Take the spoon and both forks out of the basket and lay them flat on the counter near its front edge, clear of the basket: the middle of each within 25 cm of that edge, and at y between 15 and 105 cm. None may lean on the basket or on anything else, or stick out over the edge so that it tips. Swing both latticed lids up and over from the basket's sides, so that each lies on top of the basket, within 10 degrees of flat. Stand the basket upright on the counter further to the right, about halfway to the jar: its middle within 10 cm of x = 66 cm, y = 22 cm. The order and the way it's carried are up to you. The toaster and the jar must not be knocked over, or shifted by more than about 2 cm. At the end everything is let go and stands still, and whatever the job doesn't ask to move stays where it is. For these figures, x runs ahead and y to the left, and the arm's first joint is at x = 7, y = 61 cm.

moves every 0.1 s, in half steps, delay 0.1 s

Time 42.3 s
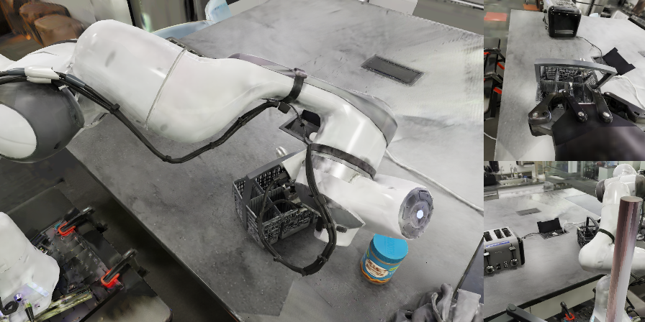C547 R528651373471564572587486547045e436568341

hold
hold
hold
hold
hold
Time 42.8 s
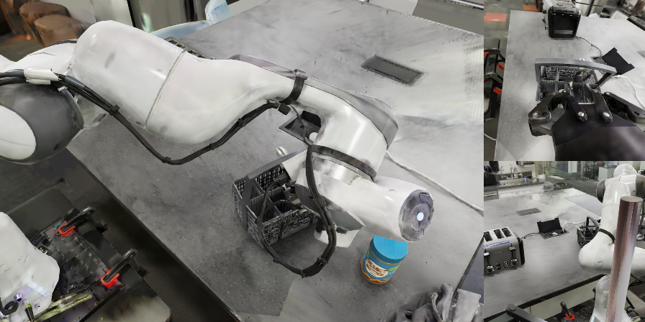C547 R528651373471563572587486547045e436568341

R489514519
R480526535
R476532541
R474532541
R476528537
R479522529
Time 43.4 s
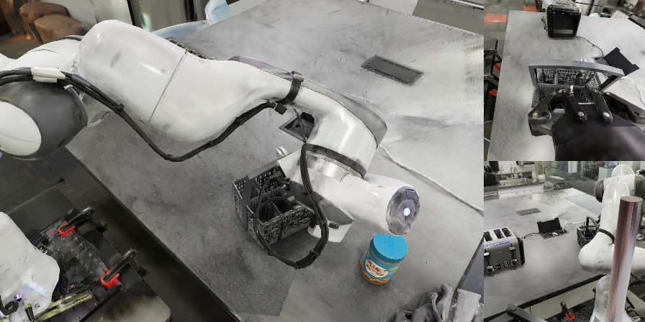C547 R525656379471563572587487547045e435568343

R481518523
R483516517
R485510511
R488510509
R487510511
